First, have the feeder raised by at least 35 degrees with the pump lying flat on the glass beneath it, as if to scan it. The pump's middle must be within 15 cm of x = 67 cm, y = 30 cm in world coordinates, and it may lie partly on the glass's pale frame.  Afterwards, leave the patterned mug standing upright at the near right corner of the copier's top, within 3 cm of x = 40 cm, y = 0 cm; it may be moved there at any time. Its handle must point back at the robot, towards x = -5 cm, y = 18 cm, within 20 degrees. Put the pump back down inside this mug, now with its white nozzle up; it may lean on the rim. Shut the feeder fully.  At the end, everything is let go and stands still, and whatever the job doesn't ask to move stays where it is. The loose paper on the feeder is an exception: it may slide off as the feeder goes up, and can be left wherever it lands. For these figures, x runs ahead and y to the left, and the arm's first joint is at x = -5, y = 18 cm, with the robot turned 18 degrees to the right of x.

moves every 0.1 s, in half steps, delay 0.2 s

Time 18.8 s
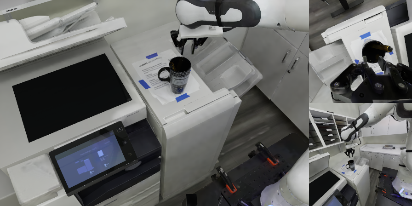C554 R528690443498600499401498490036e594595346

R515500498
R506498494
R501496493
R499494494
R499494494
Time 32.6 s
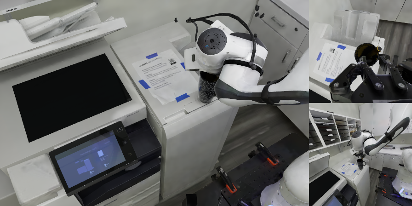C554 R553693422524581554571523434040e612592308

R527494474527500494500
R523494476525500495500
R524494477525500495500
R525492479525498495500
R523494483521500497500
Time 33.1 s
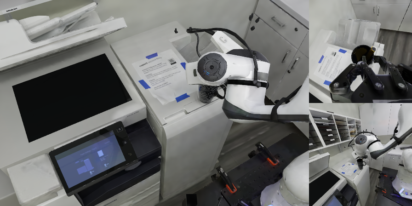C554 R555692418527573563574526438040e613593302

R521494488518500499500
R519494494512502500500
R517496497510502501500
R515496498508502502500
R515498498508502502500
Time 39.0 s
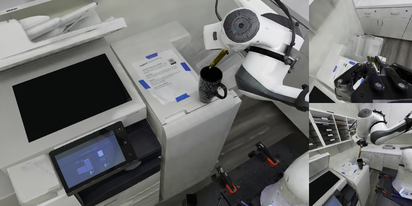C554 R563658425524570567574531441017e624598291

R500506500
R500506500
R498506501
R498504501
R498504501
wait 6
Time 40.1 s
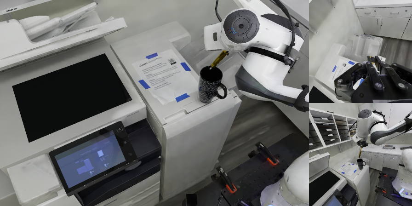C554 R563659425525570567574530441017e624597293

hold
R480508504491500505490
R462518505484498509490
R439528509472498516490
R423534513465496519490
R412538519460494522490
R407542522457494522490
R420534521464494518490
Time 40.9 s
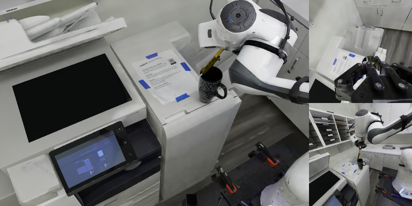C554 R553665424515583554572529437017e622595301

R419534522464494518490
R415536520462494519490
R425528517468494516490
R421530519466494517490
R418532518464494518490
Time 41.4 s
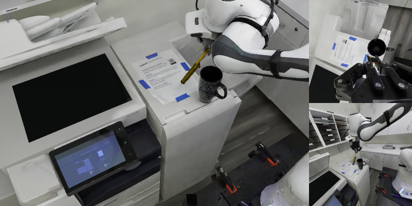C554 R540672426503593537570524433017e617591314

R428528515468494516490
R425530517465494515490
R419534515463494516490
R429526512467494514490
R424530515466492517490
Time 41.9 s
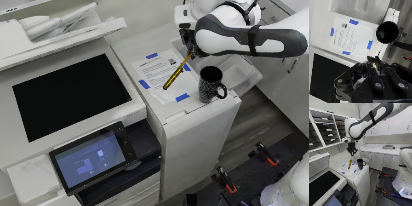C554 R526680427490598515569518430017e607591327

R418532513462492519490
R429526512468492516490
R425530517466492517490
R420536517464492518490
R426532516469492518490
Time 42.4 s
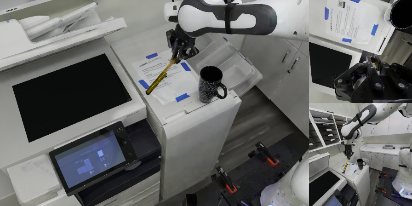C554 R514686428479598497568512428017e598593338

R427540520470492517490
R425546521473492517490
R429546521473492517490
R431554525476492518490
R432560526477492520490
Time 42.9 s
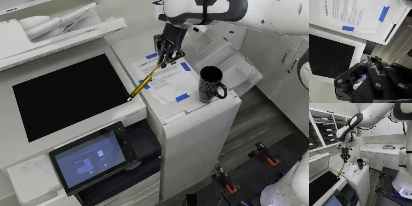C554 R500696430468592478569506428017e586599351

R430564527477492520490
R448544522483494514490
R448546522485494515490
R444546522485494518490
R438554521483494519490
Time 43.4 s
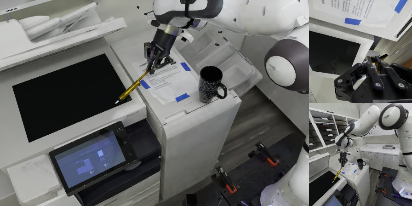C554 R491707433462587469569504428017e578606361

R449546519484494516490
R448552522484494516490
R444554522483494519490
R438560525484494520490
R452544520486494517490
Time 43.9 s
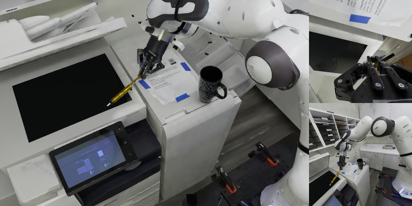C554 R483718436456581462569504428017e572616370

R453548522486494517490
R455546523488494516490
R457544522488494516490
R467530518492496514490
R472526516491496512490
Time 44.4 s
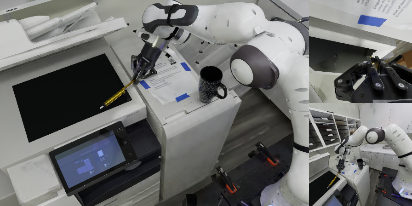C554 R475730439451576457570504428017e568627377

R478520514492496511490
R480516513494496510490
R483514511494496510490
R486508508494496510490
R488506507496496509490
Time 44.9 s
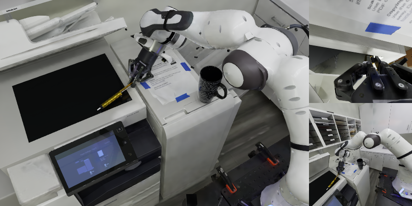C554 R472737441450574455570504428017e566635382

R490504508496496509490
R492506507498496508490
R495508507497496506490
R495508507497496506490
R496506505497496506490
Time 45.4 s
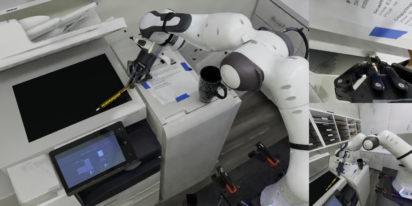C554 R471739441449573454570504429017e565638383

R497502504497498506490
R497500504497498506490
R499500503498498505490
R499500503498498505490
R499500503498498505490
R499500503498498505490
hold
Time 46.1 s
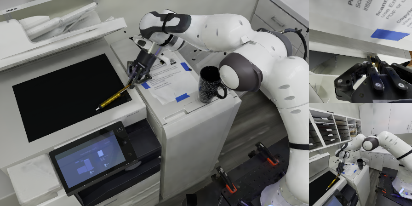C554 R470740442448572454570504429017e565640384

R498502501499498503523
R500502500498498501523
R500502500500500500523
R501502497499500498515
R503502496499498498507
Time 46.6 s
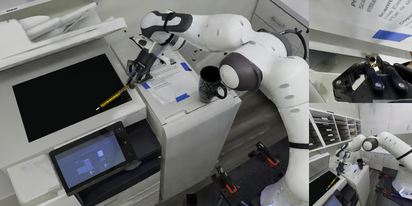C554 R470740443447570453570506429033e566641385

R503500496
R503500496
hold
hold
hold
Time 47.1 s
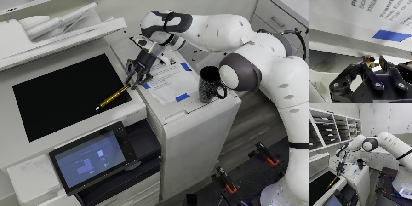C554 R470740442447570452571505430040e566641385

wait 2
R506482499503500498500
R511466499
R519446480511502499500
R527428462517504497500
R532428434528506496500
R536434409536506494500
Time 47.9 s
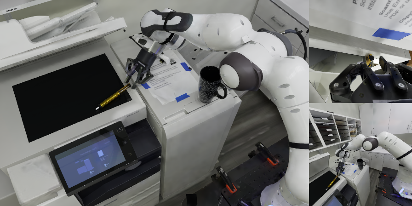C554 R470736442447571453571507430040e566636382

R538448403534506495500
R539458394538508490500
R540466395542510486500
R532472405546512479500
R522474412546514472500
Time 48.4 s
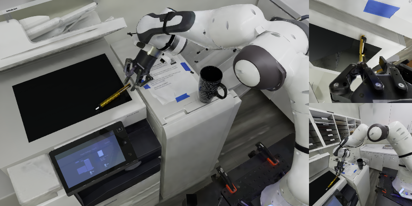C554 R470729430449581470570518431040e568619369

R512474427546518468500
R504474441546520468500
R495476450544520468500
R488478458543522469500
R474480466539522467500
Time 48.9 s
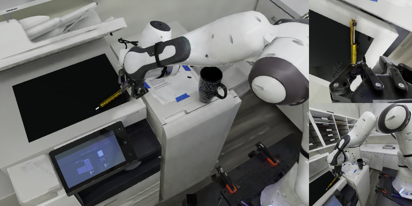C554 R467727417469595500572524434040e566609351

R460482474537520468500
R438486487533520465500
R423492497528518464500
R430498509521516472500
R429504517519514476500
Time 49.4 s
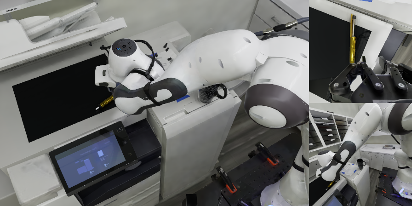C554 R461724410491597521572521434040e559611342

R436506520518512479500
R440502520516512480500
R444498515514512483500
R456498511510510490500
R461496508510508492500
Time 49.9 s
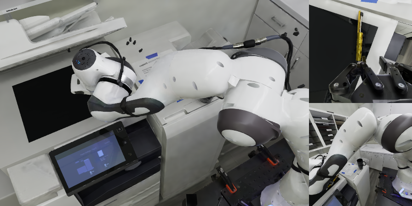C554 R451726412508595530572515432040e546622339

R467496507510508492500
R471494505508508493500
R470494503508508493500
R470494503508508493500
R470494503508508493500
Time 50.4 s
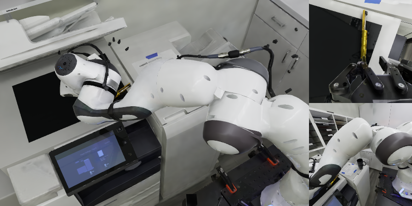C554 R447726412514594533572513432040e541629340

R474496503507506496500
R480496502506506499500
R486496503505506502500
R491494500504506503500
R493492499504506503500
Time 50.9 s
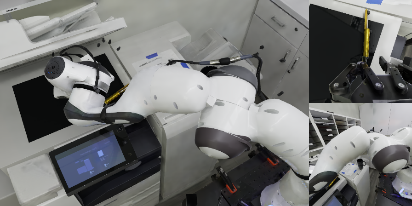C554 R444726412518592535572512431040e538635340

R495492498
R496492497
R498496497
hold
hold
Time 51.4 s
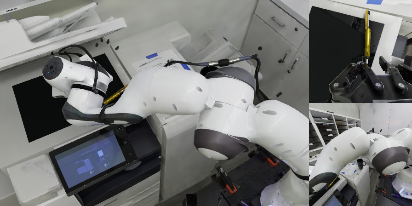C554 R443725412518592536570514430040e537636340

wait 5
R502516508
R504530516
R506550527498502501500
R505564534
R502566536
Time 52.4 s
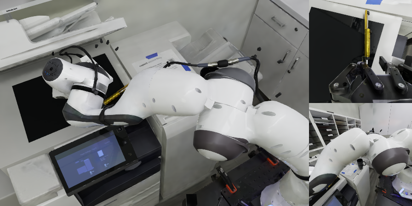C554 R444728413519591536570513429040e537637340

R498564533
R493554524
R491544517498500505500
R487528510497500506500
R484516504497500506500
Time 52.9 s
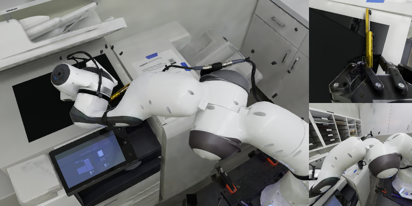C554 R447738419521591536569512429040e535641342

R483506503498500508460
R484506500498500508460
R485506502497500506462
R487506501497500506471
R488506500497500506480
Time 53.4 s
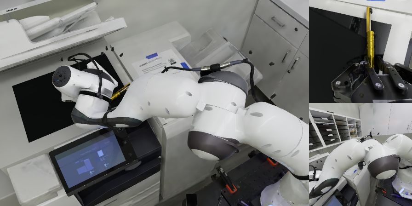C554 R447739420521591537569513429020e535643343

R490506499496500505481
R494506497497500504481
R495506496
R498506497
R500506496
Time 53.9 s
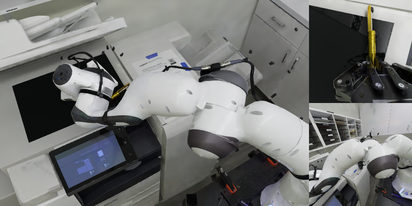C554 R445739420518592536568514428019e535643344

R500506496
R504492495
R508478493
R515456489
R520434487
R526422485
R532418484
R539436483499500494490
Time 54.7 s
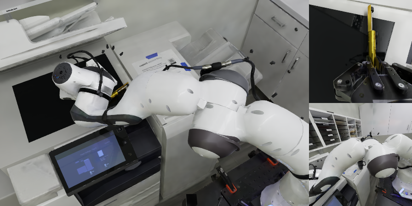C554 R444736420516592536568516429019e536641344

R540454485498498492490
R540470485500498491490
R537478489500498491490
R535478489500498491490
R532476491500498491490
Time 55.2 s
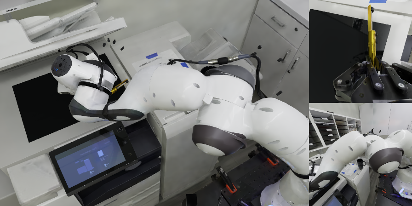C554 R444731419515592535567516428019e538636343

R530476492500498491490
R525482495501498493490
R518492499
R511500503
R505506504
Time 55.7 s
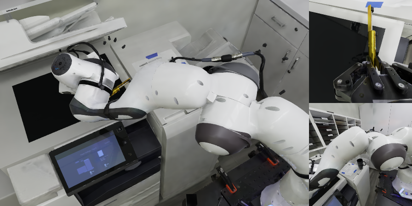C554 R448727417518592535568514428019e539634342

R498506505
R493504504
R491502505
R491502505
R491502505
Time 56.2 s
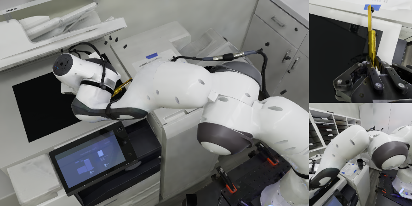C554 R449727417519592535569513428019e539633341

R491502505
R491502505
R491502505
R491502505
R493502504
R495502503
R497502502
R497502502
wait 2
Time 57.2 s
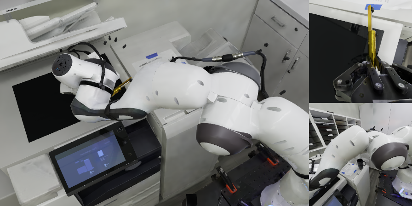C554 R448728418519592535569514429019e539633341

hold
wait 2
R517482489496502505490
R531466478491502509490
R556442462485502515490
R579422445479504521490
